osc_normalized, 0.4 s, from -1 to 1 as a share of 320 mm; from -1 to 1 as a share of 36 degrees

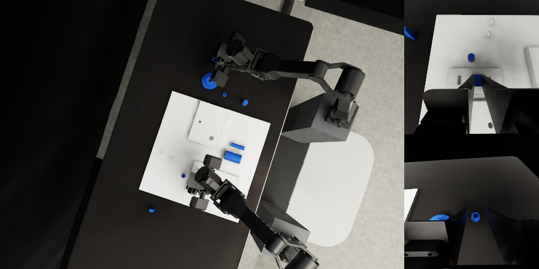R 500 -277 44, 74 -5 -67, -5 -100 1, 36. L 396 149 35, 53 3 -85, 7 -100 0, 9. Camera 414 40 1196, 2 -4 -100, -93 -38 0

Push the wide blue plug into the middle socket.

[0.000, 0.000, 0.000, 0.000, 0.000, 0.000, 0.18, 0.000, 0.000, -0.013, 0.000, 0.000, 0.000, 1.00]
